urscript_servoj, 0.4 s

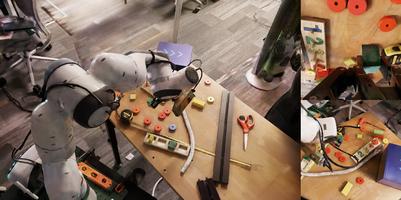R joints -35 9 22 -127 33 124 -126, 519 -12 111, 1 50 -87, -100 -1 -2, 27. Camera -150 -483 1135, 51 37 -78, 59 -81 0
servoj([-0.6021, 0.1535, 0.3812, -2.2196, 0.5745, 2.1598, -2.1912])
rq_move(171)

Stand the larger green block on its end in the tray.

servoj([-0.5386, -0.0358, 0.3848, -2.4031, 0.1865, 2.3243, -1.9613])
rq_move(255)
